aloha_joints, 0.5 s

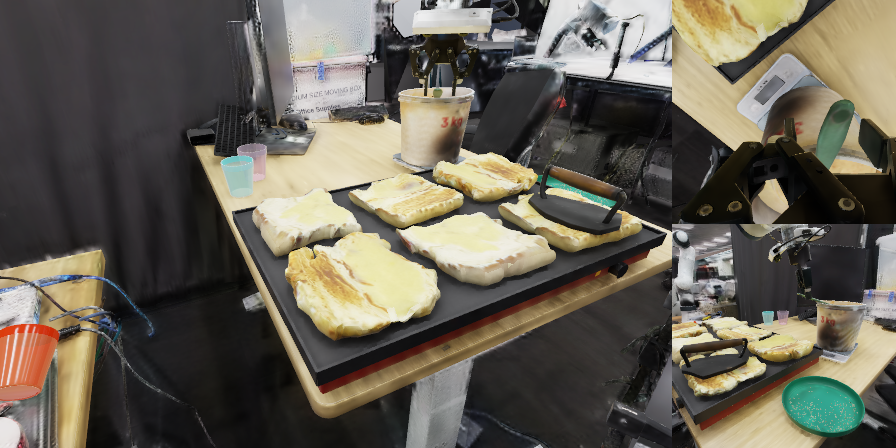R joints 3 35 -23 -85 6 128 35, 717 -227 225, 12 -19 -97, 83 56 -1, 55. Camera 205 528 382, 66 -57 -48, -66 -75 -2
[0.044, 0.613, -0.395, -1.490, 0.101, 2.239, 0.618, 0.62]

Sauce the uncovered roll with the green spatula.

[0.025, 0.658, -0.385, -1.459, 0.118, 2.263, 0.611, 0.41]
